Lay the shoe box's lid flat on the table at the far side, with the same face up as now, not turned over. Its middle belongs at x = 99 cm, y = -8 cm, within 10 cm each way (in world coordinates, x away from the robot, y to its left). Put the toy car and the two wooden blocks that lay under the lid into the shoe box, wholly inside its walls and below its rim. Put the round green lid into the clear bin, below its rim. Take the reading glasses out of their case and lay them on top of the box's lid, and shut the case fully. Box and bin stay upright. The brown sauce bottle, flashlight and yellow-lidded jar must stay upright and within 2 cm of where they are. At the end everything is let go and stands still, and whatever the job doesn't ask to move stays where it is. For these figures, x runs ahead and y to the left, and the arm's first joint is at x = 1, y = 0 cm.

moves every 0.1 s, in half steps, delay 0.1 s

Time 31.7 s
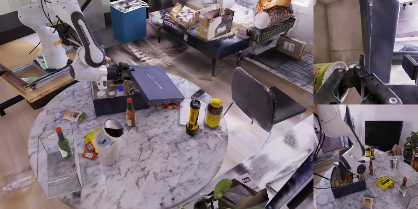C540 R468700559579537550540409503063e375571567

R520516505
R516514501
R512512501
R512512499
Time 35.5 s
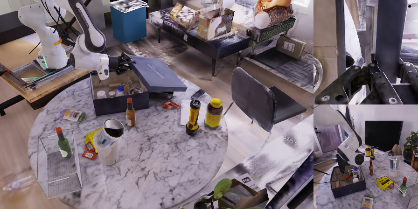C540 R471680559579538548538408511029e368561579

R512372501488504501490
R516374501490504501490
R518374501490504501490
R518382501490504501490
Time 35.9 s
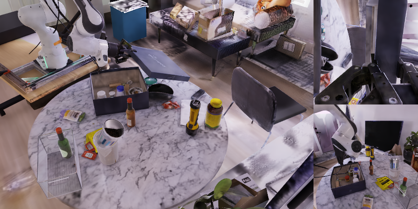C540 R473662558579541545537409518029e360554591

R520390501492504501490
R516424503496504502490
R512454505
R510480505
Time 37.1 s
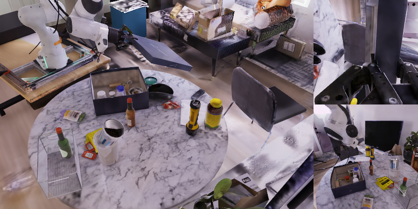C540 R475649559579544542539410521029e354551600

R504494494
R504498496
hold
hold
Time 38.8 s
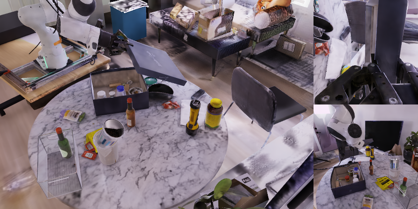C540 R469649539585546525544411512029e353551598

R472496412502528504490
R477496430500520504490
R481498427500522504490
R486502419502524504490
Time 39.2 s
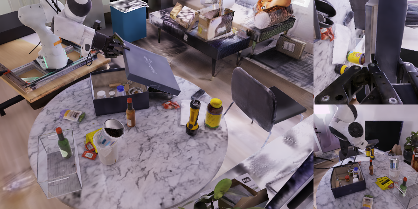C540 R466649528587548515547412507029e353551598

R489504405502528506490
R491504425502522504490
R500506420502524504490
R504508414502526504490
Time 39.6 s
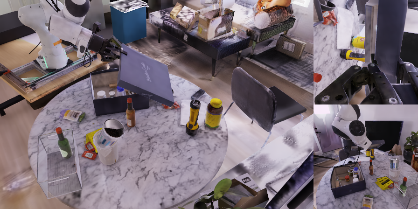C540 R464649517587550504550413500029e354552595

R509508402502530504490
R509506422502522504490
R518510421502524504490
R526512418502526504490
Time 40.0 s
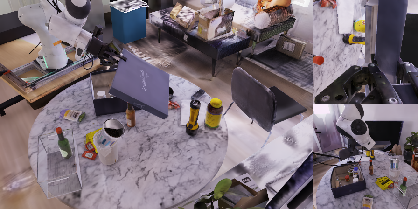C540 R465650504585552493551415493029e357553591

R532512408502530504490
R531510430500522504490
R537512428500522504490
R543514423502526504490
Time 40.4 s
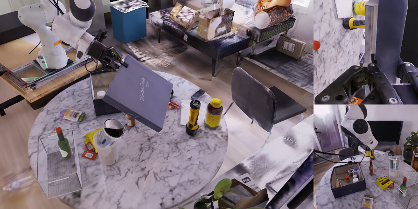C540 R468651493582554482552416486029e361556585

R548514413502530506490
R543512431500522504490
R547516429500522504490
R549520423500524504490
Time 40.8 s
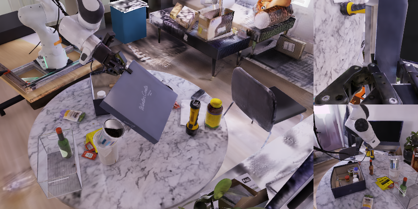C540 R473653484578556472552417480029e367560580

R554522414502528504490
R545518433502520502490
R550528437502518504490
R555536436502516506490
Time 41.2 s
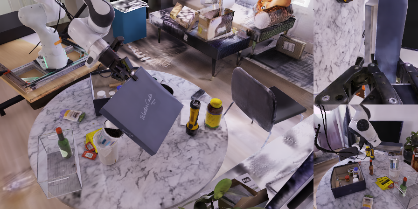C540 R479656475573558464551418472029e374567574

R559538432499516508490
R567548434499514510490
R570556439501512510490
R566556444501508510490
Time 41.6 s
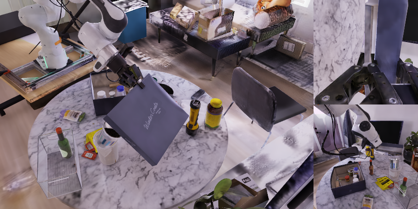C540 R488663468568561460552421467029e383575569

R568562451501506508490
R567564455501504508490
R561558460499502508490
R563562462501500508490
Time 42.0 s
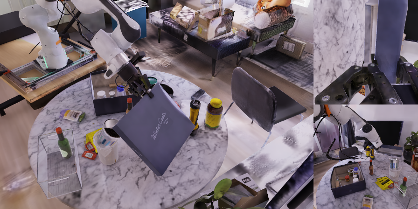C540 R497672464564565460554424464029e392585567

R563564466501500508490
R554560468504498506490
R542560471502498506490
R530558474
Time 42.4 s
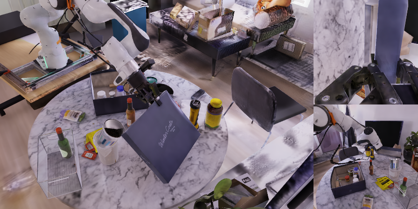C540 R505681462562568460557426463029e399596567

R520552475
R514542479
R507536480
R503530482
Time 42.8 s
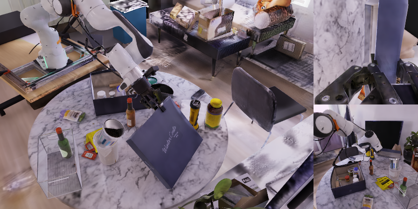C540 R508687461562568460557427463029e402603566

R501526484
R497526486
R495526486
R495526486
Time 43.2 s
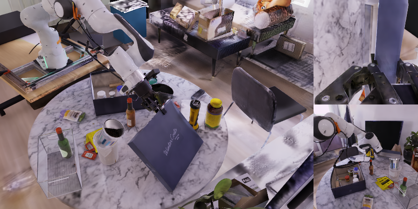C540 R509690461561568460558427463029e403606566

R495520486
R495514486
R493510485
R493506485
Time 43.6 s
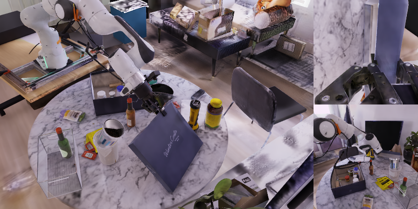C540 R509692460561568460558427463029e404607565

R493506487
R497504492
R498502496
hold
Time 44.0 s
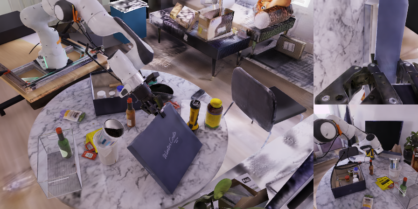C540 R508693458561568460558427463029e403608564

R502502504
R504502504
R502502504
hold
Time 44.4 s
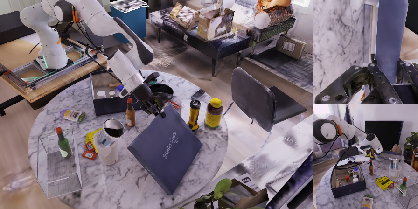C540 R508693458561568461558427463029e403608564

hold
hold
R496520504502500500514
R494538506500500500512
R489560507500500498540
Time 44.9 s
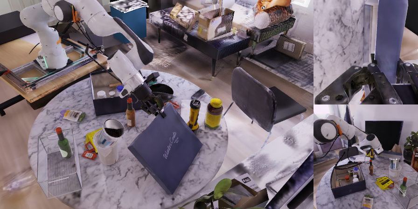C540 R508694459562569461558427463037e403609563

R486572505498502498532
R482576499496504498537
R484576497496504498530
R484576499498504502522
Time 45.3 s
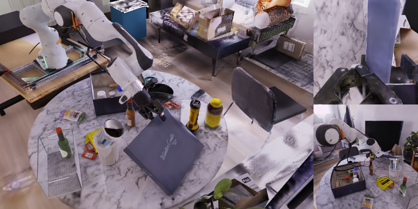C540 R506706461562569463559428463068e402614561

R484578499500504504513
R484580499505504514500
R484582501510504523500
R488576501516504531500
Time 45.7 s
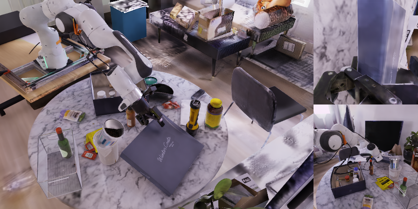C540 R503719462558574467563433460081e404620561

R496570504519504537500
R502558502517504537500
R502548498514504533500
R505532492506504523500
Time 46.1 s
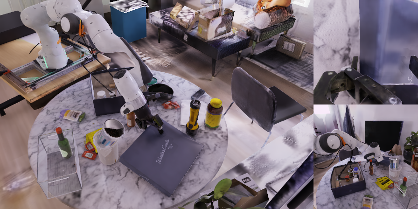C540 R501729464542587476574451453081e406628563

R507518490501504512500
R504490494498504504500
R500464500
R494444504
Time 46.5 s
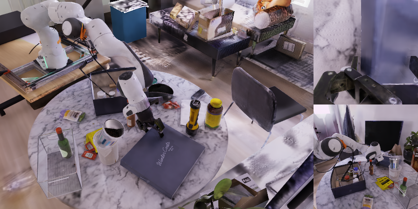C540 R501731463538590477576455453081e406633563

R489430507
R485442509
R483460513
R481476513
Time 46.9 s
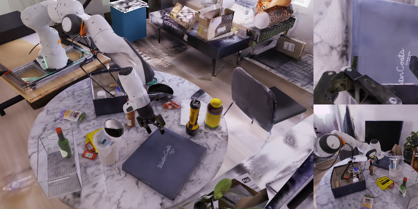C540 R502724462539589476575454452081e407629564

R481488513
R483490511
R487488509
R487490507
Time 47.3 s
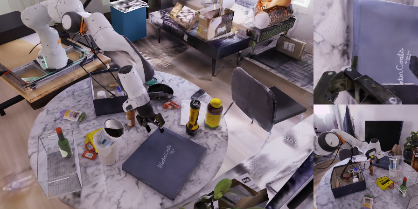C540 R502722463538589476576455453081e407626565

R485498507
R482510503
R484516501
R490514499
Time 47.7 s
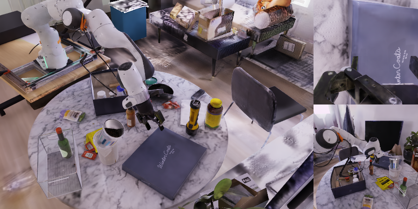C540 R500721464538589476575455452081e408623566

R498508498
R504502498
R506498498
R506498498
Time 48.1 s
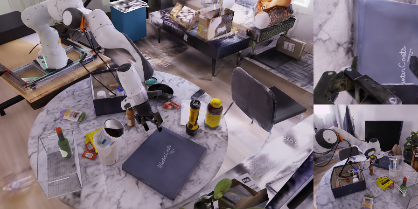C540 R500722464538589476575455452081e408623566

R506498498
R506500498
R504500498
R504500496
R504500496
R504500496
hold
R500504498
R500504498
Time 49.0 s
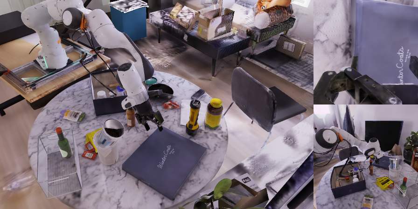C540 R500721464538589476575455452081e408622566

R498506498
R494476500
R492446503
R485402507
R481368517
R470350530506498502480
R463346544508498505480
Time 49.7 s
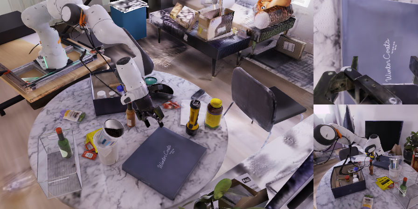C540 R501706461540588473574452453077e407615568

R454350549508498507467
R450356551508500507478
R448376551507498509476
R448394549507500509486
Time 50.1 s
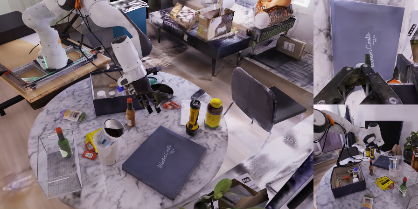C540 R499683463541587473574451453044e405600573

R455436543507500509488
R461472537505500508500
R468498532505502508500
R472510526505502508500
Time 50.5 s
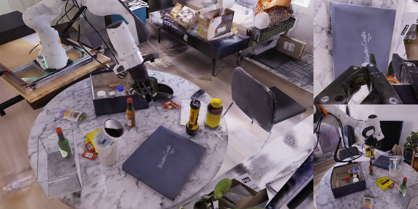C540 R497674465541588475574452453032e403592576

R474508524503502508500
R479502521503500508500
R483498519504502506500
R487496515
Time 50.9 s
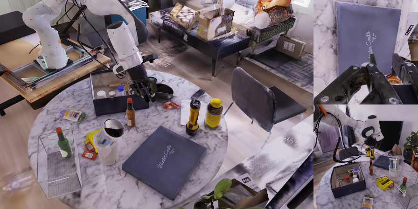C540 R495675467538589475576455453032e403591577

R489496509
R494498504
hold
hold
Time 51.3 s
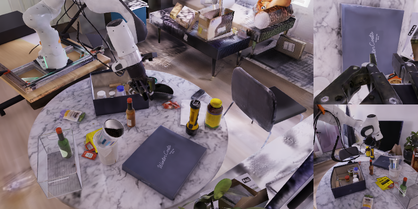C540 R493674468537590476576456451032e402589578

R502502496
R504502496
R504502496
R504502496
R504502496
R504502496
R504502496
R504502496
R506506502498496500500e502504498
R511518519498486506500e502504500
R517534545497470512500e504502502
R525554576495450520500e504500506
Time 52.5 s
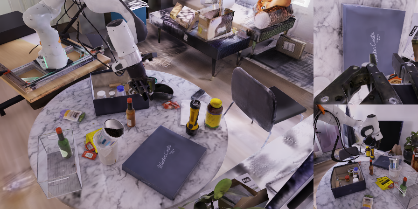C540 R494676471536591478579458455032e402589578

R531568604494432526500e503498510
R531578630494416530500e503494512
R529582652494402532500e501490514
R526578668494392532500e499486518
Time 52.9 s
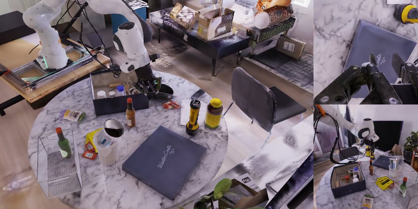C540 R499688488527595487595471489032e404590580

R522572680494382532500e497480520
R515560687494376530500e493474520
R507546689496374528500e488470521
R501534685496374524500e486466521
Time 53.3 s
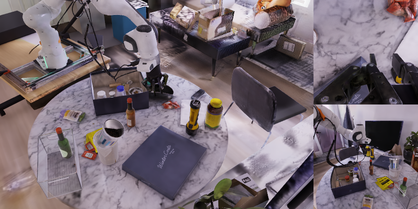C540 R504701516514599496588489547032e405590583

R496522672499378520500e485466519
R489514658499384518500e483466517
R486506637499396516500e483468515
R484500613501410512500e483470511
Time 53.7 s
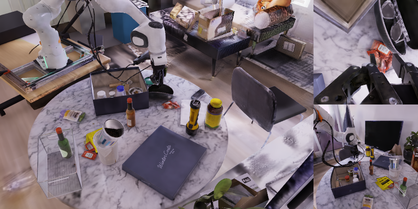C540 R506706542503600499547499588032e405588587

R484494587501428508500e483472507
R482490555502448504500e484476503
R484488527502468502500e484478499
R485486511504482500500
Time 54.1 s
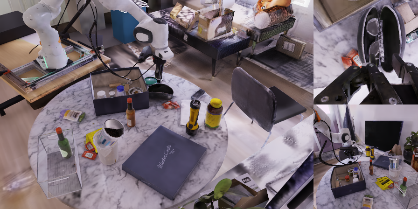C540 R505707553499600499521502598032e405587588

R486486503504488500500
R488488503504492498500
R490488505504492498500
R491488507504494498500
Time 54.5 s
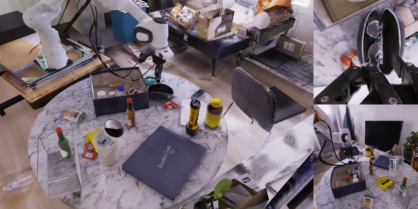C540 R504707552499600499518501598032e404586588

R494488506
R496492504
R498496502
hold
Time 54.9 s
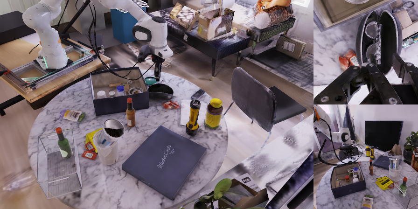C540 R503705553499600500516500599032e403585588

hold
R502504500
R504502500
R504502498
R504502498
R504502498
R504502498
R504502498
R516524499498500494500
R526548500499498490500
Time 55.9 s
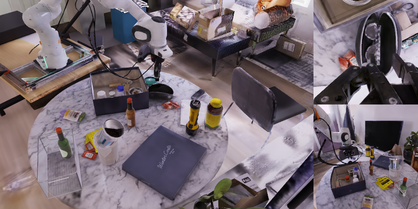C540 R504705553500600500516500599032e404585587

R526572502499498490500
R522584504499498492500
R516570503
R512558501
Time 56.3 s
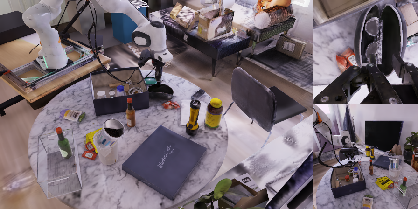C540 R506715553504600499515500599032e406589587

R510546501
R510540501
R512536501
R512534499
